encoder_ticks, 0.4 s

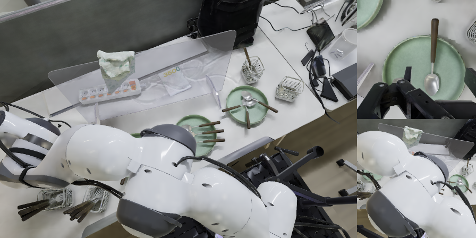R joints 37 42 7 -80 -3 117 22, 507 482 164, -11 -5 -99, -37 93 -1, 75. Camera 138 173 1039, 34 -17 -92, -45 -89 0
2472,2531,2132,1133,2014,3381,2303,75

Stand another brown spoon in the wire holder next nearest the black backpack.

2485,2503,2132,994,2012,3504,2312,36
